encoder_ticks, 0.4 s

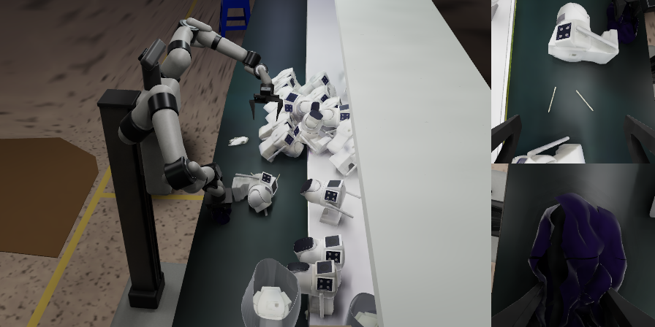R joints -47 49 -98 -122 7 39 -20, 204 -32 27, -6 35 -94, 98 20 1, 45. L joints -56 93 -60 -113 34 -6 -67, 357 259 276, 0 -61 -80, -100 -1 0, 89. Camera 477 -1533 1278, -9 82 -56, 99 11 0
1509,2607,934,663,2132,2486,1821,45,1414,3101,1367,767,2438,1982,1289,89

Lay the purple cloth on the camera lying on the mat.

1497,2611,925,655,2127,2488,1815,22,1414,3101,1367,767,2438,1982,1289,89
